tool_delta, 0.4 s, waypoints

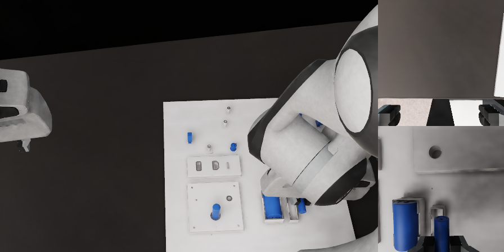R 227 908 432, -18 98 -5, 98 19 4, 13. L -304 655 399, 0 100 -2, 99 0 16, 78. Camera 963, 0 83 56, 100 0 0

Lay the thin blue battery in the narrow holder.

R501491512502500500494
